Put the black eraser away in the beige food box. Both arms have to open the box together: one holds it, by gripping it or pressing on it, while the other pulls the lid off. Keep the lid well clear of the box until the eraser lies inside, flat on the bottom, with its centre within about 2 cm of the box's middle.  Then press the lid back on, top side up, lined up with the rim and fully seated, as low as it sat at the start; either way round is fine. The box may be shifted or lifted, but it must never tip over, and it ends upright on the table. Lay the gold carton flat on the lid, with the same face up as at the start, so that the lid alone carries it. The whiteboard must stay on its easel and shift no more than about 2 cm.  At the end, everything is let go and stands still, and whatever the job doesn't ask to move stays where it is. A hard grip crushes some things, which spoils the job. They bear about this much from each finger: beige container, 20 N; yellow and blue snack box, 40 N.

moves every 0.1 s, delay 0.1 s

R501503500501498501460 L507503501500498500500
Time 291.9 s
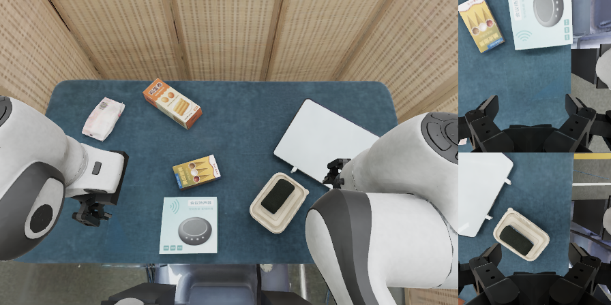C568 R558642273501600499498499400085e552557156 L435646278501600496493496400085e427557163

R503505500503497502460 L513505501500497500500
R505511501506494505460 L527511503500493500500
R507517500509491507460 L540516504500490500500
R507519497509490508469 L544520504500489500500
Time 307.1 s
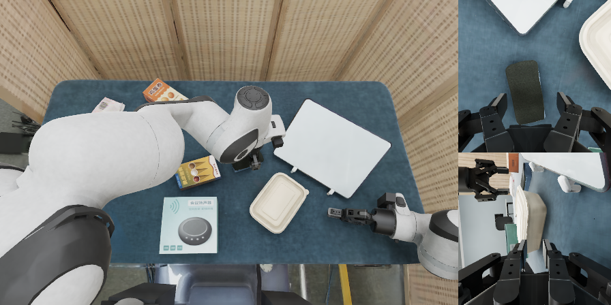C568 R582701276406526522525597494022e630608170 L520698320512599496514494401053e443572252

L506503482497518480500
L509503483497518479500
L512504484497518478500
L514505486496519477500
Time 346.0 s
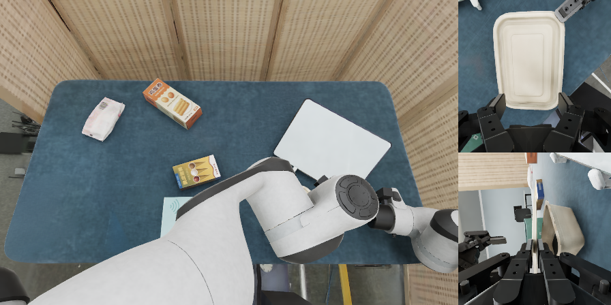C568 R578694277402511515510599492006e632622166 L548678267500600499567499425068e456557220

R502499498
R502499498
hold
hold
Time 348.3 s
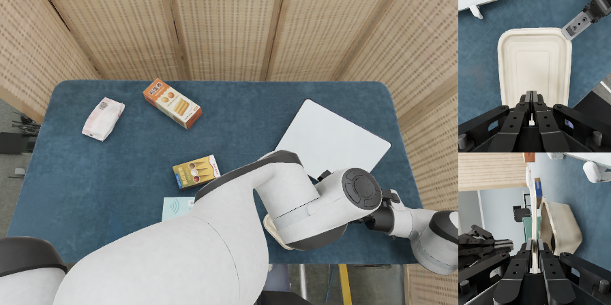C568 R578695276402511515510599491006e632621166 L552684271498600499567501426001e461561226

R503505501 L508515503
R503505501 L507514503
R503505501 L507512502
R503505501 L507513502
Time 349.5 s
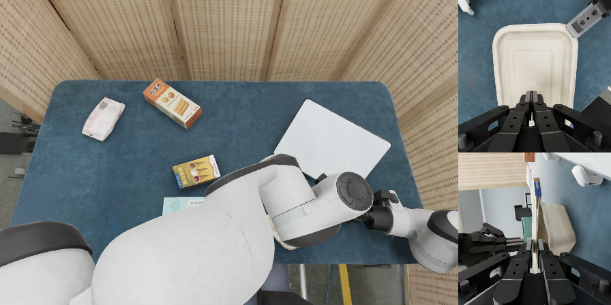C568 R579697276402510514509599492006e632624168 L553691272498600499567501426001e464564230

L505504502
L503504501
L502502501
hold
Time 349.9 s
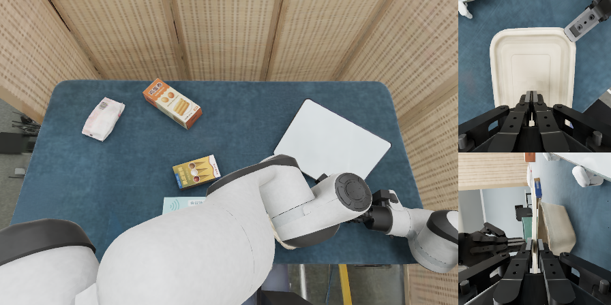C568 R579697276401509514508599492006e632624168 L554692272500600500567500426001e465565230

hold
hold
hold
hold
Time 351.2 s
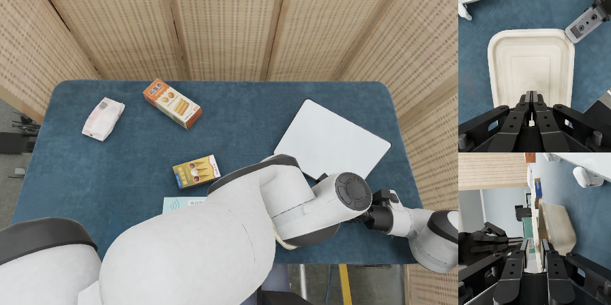C568 R579697276402509515508599492024e632624167 L555692272500600500567500426001e465565230

hold
hold
hold
hold
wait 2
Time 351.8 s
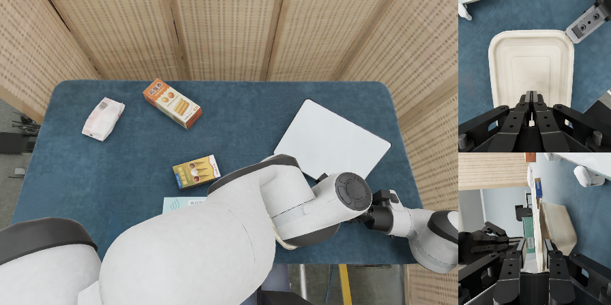C568 R579697276401509514508599492024e632624167 L555692272500600500567500426001e465565230

hold
R502500500 L499500500
R503500500 L499501500
R507500499 L499503500
R510500499 L499505500
R513500499 L499507499
R516500499 L500509499
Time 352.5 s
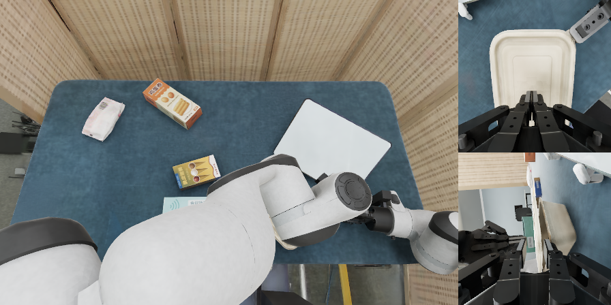C568 R580697275402510515509599492024e632623167 L554692272499600500567500426001e465565230

R518501500 L500510499
R517501501 L501511499
R513501502 L502512499
R509501503 L503512500
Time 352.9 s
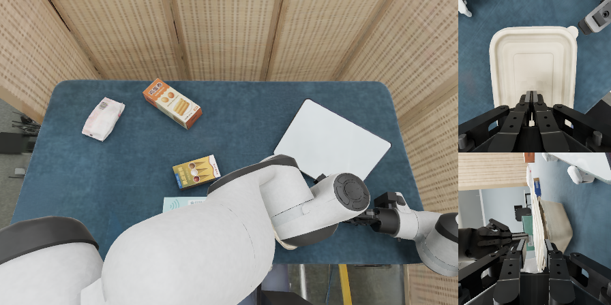C568 R584697274402510515509599492024e632623166 L553694272498600500567501426001e465566231

R505501503 L504513500
R504501503 L505513500
R503501503 L505513500
R503501503 L506512499
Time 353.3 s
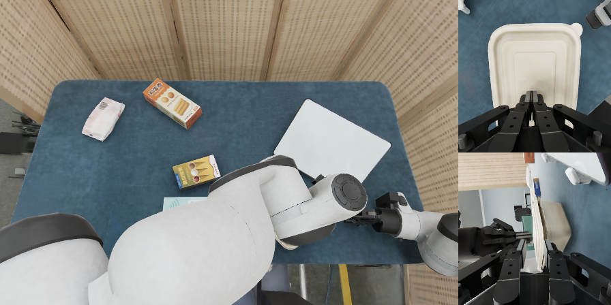C568 R585697274402510515509599492024e632623166 L553696272498600499567501426001e466566232

R503501503 L506512499
R502501504 L506512499
R501501504 L506510500
R499501504 L506509499
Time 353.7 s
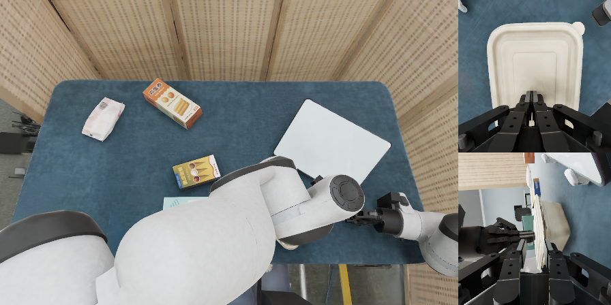C568 R586697274402510515509599492024e632623167 L553698272498600499567501426001e466567232

R499500503 L506507500
R499500502 L506506500
L506505500
L506505500
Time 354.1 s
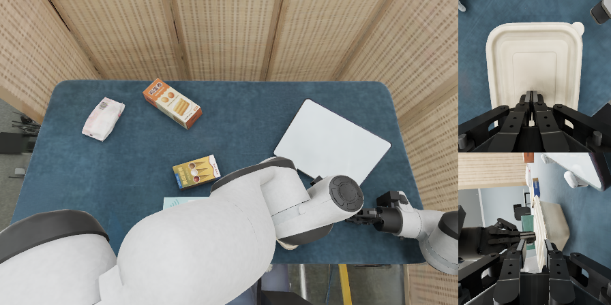C568 R586697275402511514510599492024e632623168 L553698272498600499567501426001e467567233

L505505499
L504505499
L502505499
L501505499
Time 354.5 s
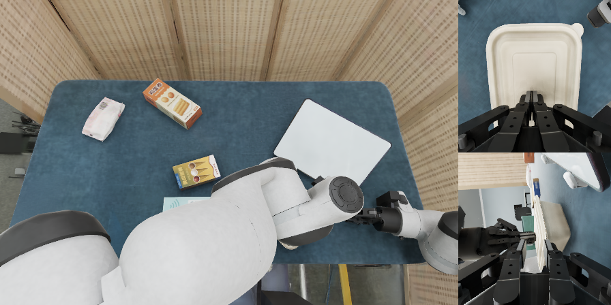C568 R585697275401510514509599492024e632624167 L554698272499600500567500426001e467567232

L501505499
L501505499
L501505499
L501505499
L501505499
L501505499
L501505499
L501505499
L501505499
L501505499
L501505499
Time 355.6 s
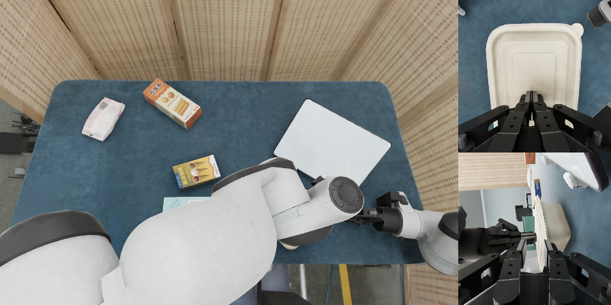C568 R586697275402509515508599492024e632624167 L554698272500600500567500426001e467567232

R501496499 L500496499
R503492498 L499488500
R509484496 L486486506500502498540
R513477494 L473484513500504496540
R515477493 L465483517500505496540
R516477491498499498500 L453484520499506496540
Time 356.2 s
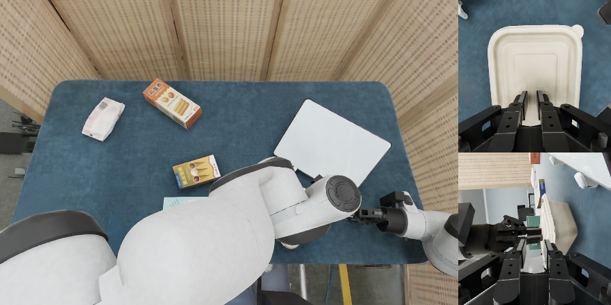C568 R588692274401507515506600495024e631623165 L552698275502600501566499425026e465567233

R517477490496499497500 L447483519499507495540
R517476490495499497500 L446483517499507495540
R513482493495499497500 L457482509500506496530
R512483493495499497500e496482497 L458482508500506496517
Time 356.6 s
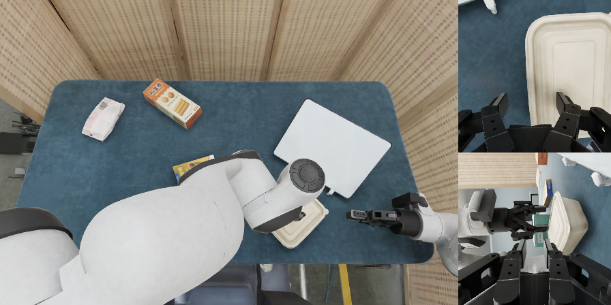C568 R593685272401507516506600496024e630620162 L539698284506600501562497421074e459564233

R512482492495499497500 L458482508500507495505
R514479492495499498500 L454483511500508494500
R512483493495499498500 L460484509500506496500
R508490495495499498500 L457485510500506496500
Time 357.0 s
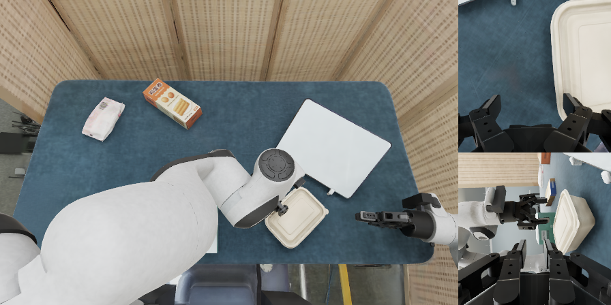C568 R596679270401507515507600496024e629618160 L529698289511599501557494418079e454561233

R503497497495499498500 L457485510500506496500
R500500499495499498500 L454485512500507495500
R499500499495499498500 L461485509501506496500
R499500499495499498500 L459485510501506496500
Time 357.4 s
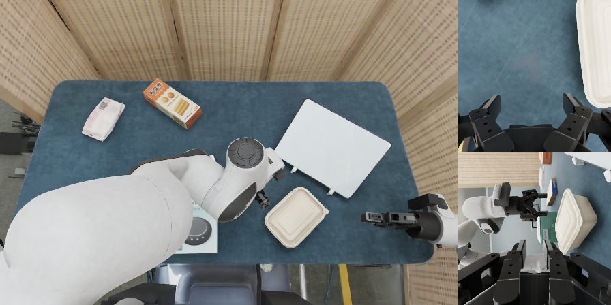C568 R597678270401507515507600496024e628617159 L518698294515599500553492416079e449560232

R499500499496499498500 L459485510501507495500
R499500499497499498500 L455486511501508495500
L462486508501506496500
R498501500 L460487509501506496500
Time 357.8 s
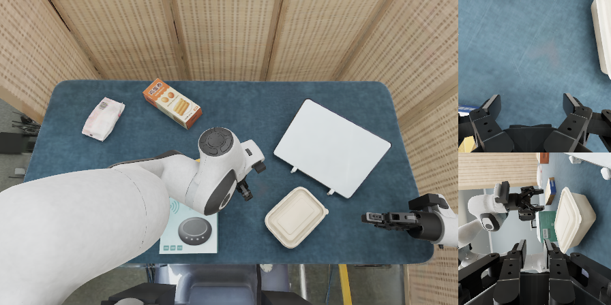C568 R598678269402509515508599493024e628615160 L508697300520598499548490413079e444559233

R498501500 L461486510501506495500
L457486512501507494500
L465486508501506496500
L463487508501507496500
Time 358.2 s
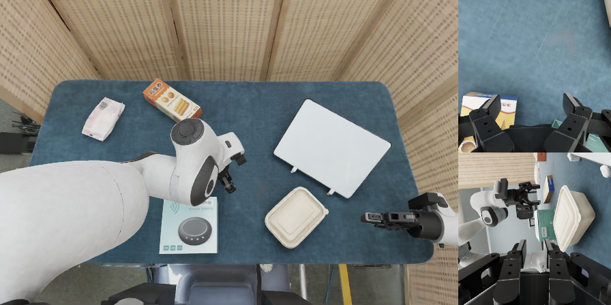C568 R597678269401510513509599492024e628614161 L497697306524597500544489411079e440558233

L463486507501507495500
L460486508500508494500
L467486504499507495500
L466488506499507495506
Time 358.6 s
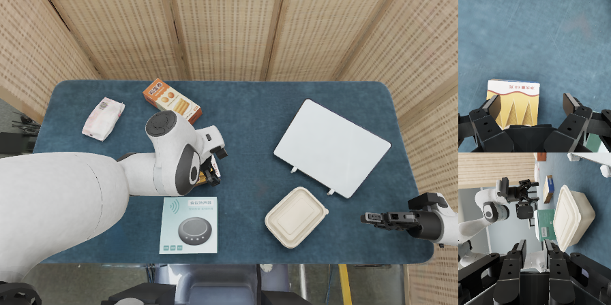C568 R597678269401510513509599492024e628614161 L486698311527596500539489409079e436558234

L468490508500507494506
L471491509500507494506
L478499507499506495500
L487506505499505495500
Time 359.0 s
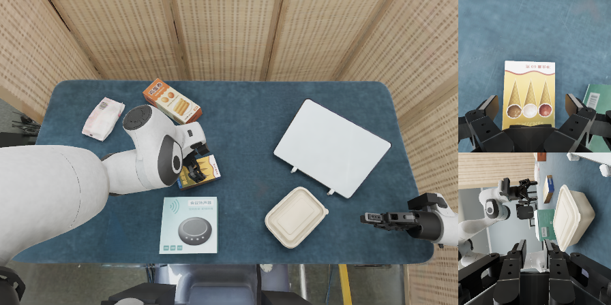C568 R597678269401510514509599491024e628614161 L475698314529596499535489407085e433558235

L496512503499504495500
L501513502499504495500
L502512503499503496500
L502509504500502496500
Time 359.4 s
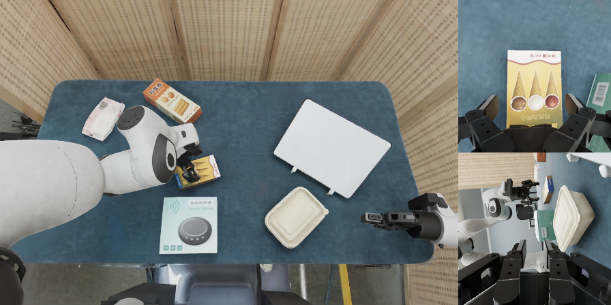C568 R597678269402510514509599491024e628614160 L474703313530595497533487407085e432560238

L502507504500502496500
L502505504500502496500
L502504504500502497500
L501503504501502497500
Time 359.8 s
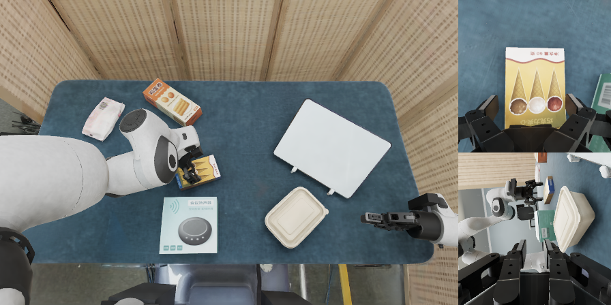C568 R597678269401510514508599492024e628614160 L474706313531595497533486407085e431562241

L501503504501502497500
L501500504501502497500
L502498503501502497500
L502496504501502497500
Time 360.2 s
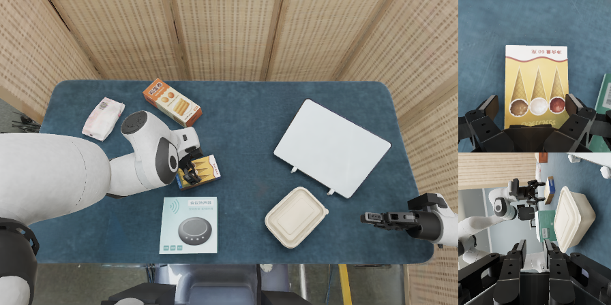C568 R597678270401509514508599492024e628615160 L474708314531595497533486407085e431563243

L502495504501502497500
L502495503501502497500
L502495503500502497500
L502495502500502497500
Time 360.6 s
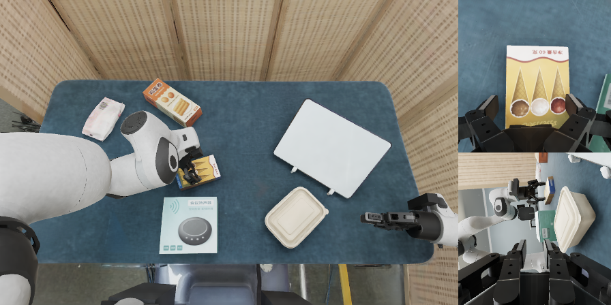C568 R597678270401509514508599492024e628615160 L474708314532595498533487406085e431563243

L501496501
L501497499
L500498498
L501498498
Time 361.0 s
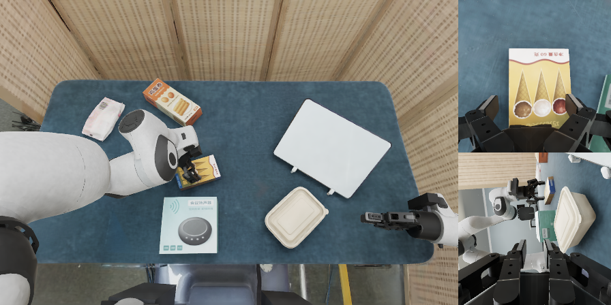C568 R597678270401509514508599492024e628615160 L474707315533594497531486406085e431563243

L501499498
L501499499
hold
hold
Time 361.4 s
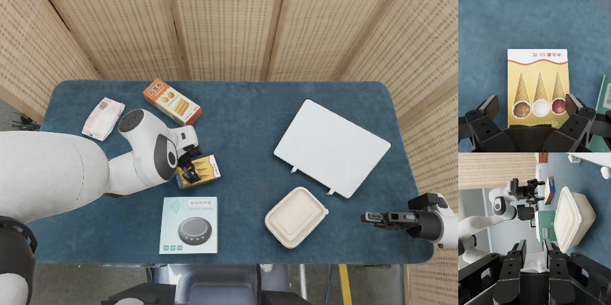C568 R597678270401509514508599492024e628615160 L474707315534594497531486406085e430563243

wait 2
L500500499
L500501498
L501502497
L501503496
L501504495
L500505494500499501500
L500506494
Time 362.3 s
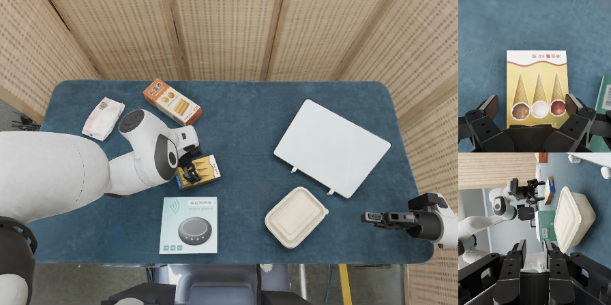C568 R597678270401509514508599492024e628615160 L475707314534594497531485406085e430563243

L500505494
L500505494
L501504495
L500504495
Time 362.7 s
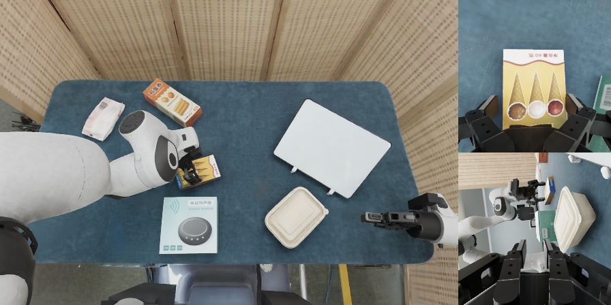C568 R597678270401509514508599492024e628615160 L475707313534594496531485406085e431563243

L500504495502499501500
L500504495503499501500
L499504495503499502500
L498504495503500502500
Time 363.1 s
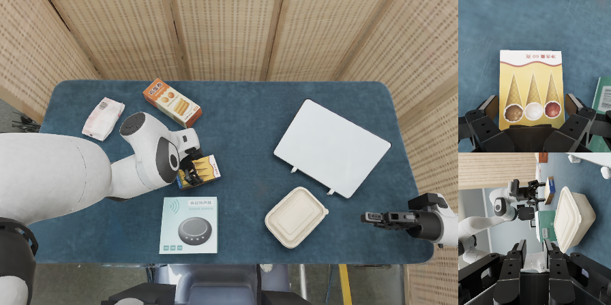C568 R597678270401509514508599492024e628615160 L476708312534594497532485406085e431563243

L498503496503500502500
L498503496503500502500
L498503496504500502500
L498503496504500502500
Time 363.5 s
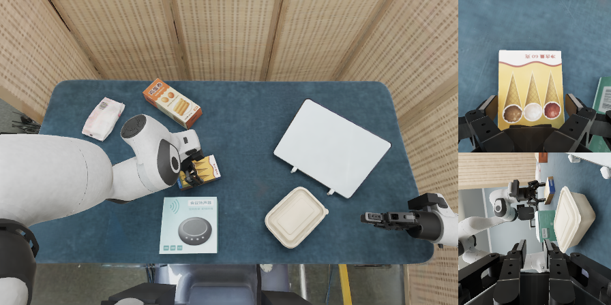C568 R597678270401510514509599492024e628615160 L476708312534594498532487406085e431563243

L498503496503500502500
L498502496503500502500
L499500498
L500499499
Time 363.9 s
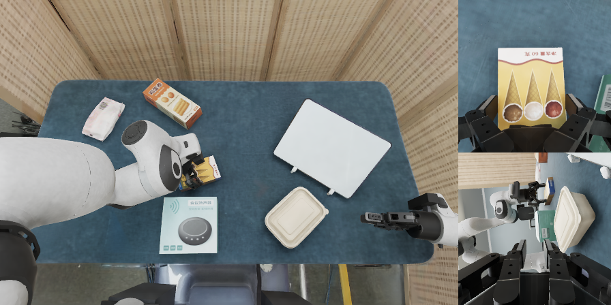C568 R597678270401510514509599492024e628615160 L475709311532595501532490406085e431563243

L500499499502500501500
hold
L501499499503500501500
L501499499503500501500
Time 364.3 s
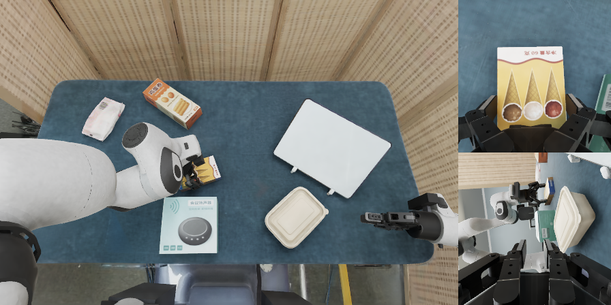C568 R597678270401510514509599492024e628615160 L475710311532595503532492406085e431563243

L501499498503500501500
L501499498
L500499499502500501500
hold
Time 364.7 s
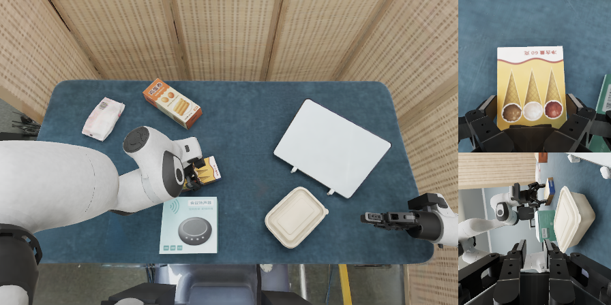C568 R597678270401510514509599492024e628615160 L476710310531595505532495405085e432563243

L500499500502500501500
hold
L501500500503500501500
L501500499
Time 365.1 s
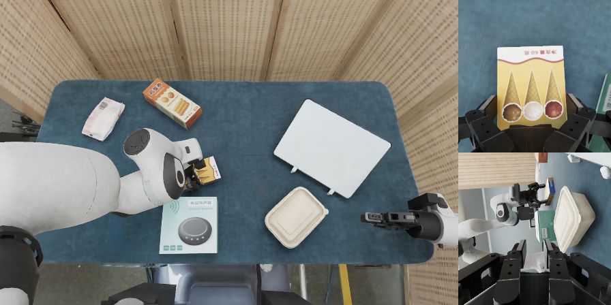C568 R597678270401510514509599492024e628615160 L475710310530595507532497405085e432563242

hold
L501501499502500501500
hold
hold
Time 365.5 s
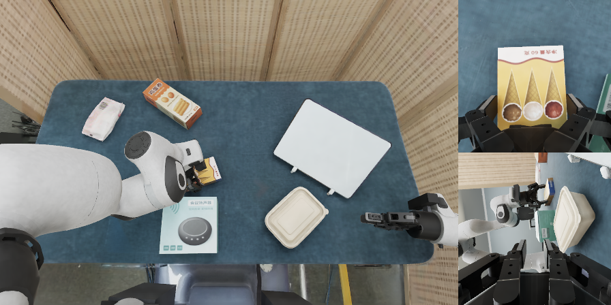C568 R597678269402510514509599492024e628615160 L476710310529595509532499405085e432563242

hold
hold
hold
L500500500501500500494
L500500500501500500494
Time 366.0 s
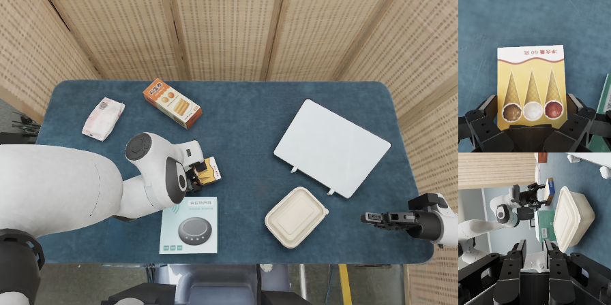C568 R597678269402510514509599492024e628615160 L476710310529595510532500405085e433562242

L500500500501500500494
hold
L500502501
L500502501
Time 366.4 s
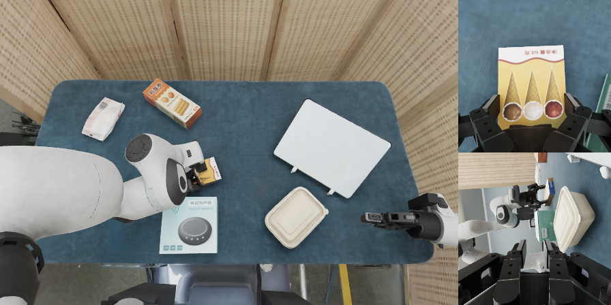C568 R597678269402510514509599492024e628615160 L476710310529595510532501405079e433562242

L500502501
L500502501
L500502501
L500502501
L500496501
L500491501
L500476501
L500461501
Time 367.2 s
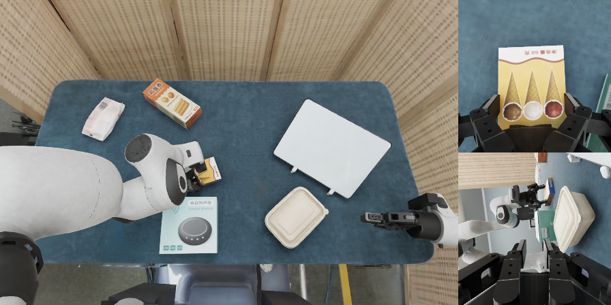C568 R597678269402510514509599492024e628615160 L476709310529595511532501405079e433561240

L500446500
L499435499
L499447497
L498463495
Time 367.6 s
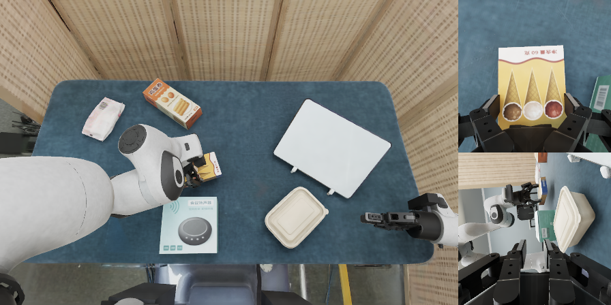C568 R597678269402510514509599492024e628615160 L476696312530595511530502405079e434557232

L497481492498497501500
L498493491497497501500
L499497492497497500500
L500496494497498500500
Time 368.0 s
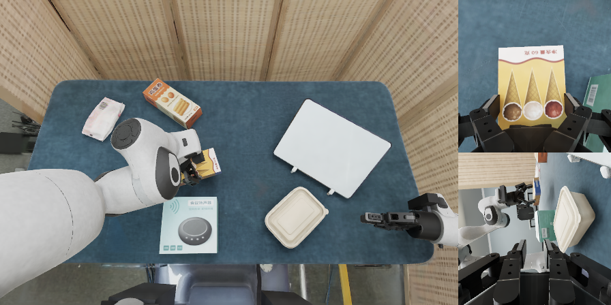C568 R597678269402510514509599492024e628615160 L476693311529595511531502405079e435554226

L500495496
L499494498
L499494500
L498496500
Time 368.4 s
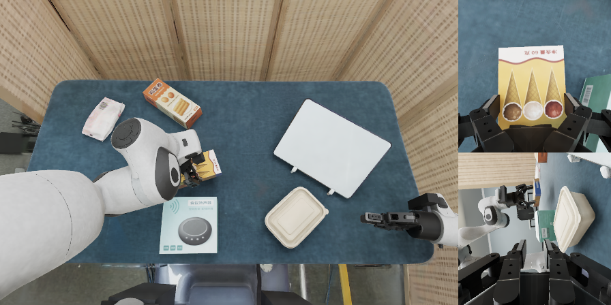C568 R597678269402510514509599492024e628615160 L476692310530595510532500405079e435554225

L498498500
L498500500
L498502500
L499502500
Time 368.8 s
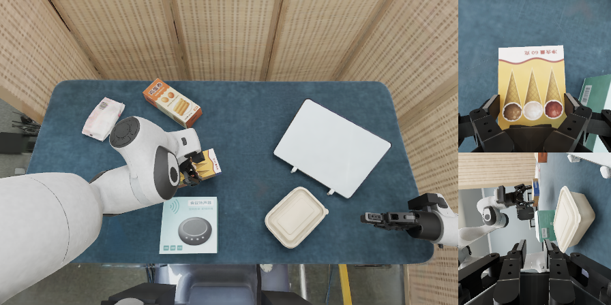C568 R597678269402510514509599492024e628615160 L476691310529595510533500405079e435554224

L500502500
hold
hold
hold
